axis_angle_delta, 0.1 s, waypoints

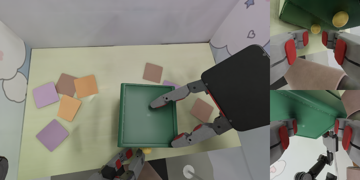R 283 -37 245, -24 61 -76, -94 -33 3, 106. L 182 41 59, 39 -63 -67, -11 -75 65, 42. Camera 285 102 629, 26 -14 -95, -11 -99 12

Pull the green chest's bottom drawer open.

right position: -0.8 -0.1 0.4; rotation: -0.26 0.94 -0.21 2.2; gripper: 10.6
left position: -0.3 -0.2 -0.1; rotation: 0.29 -0.06 -0.95 0.2; gripper: 4.1
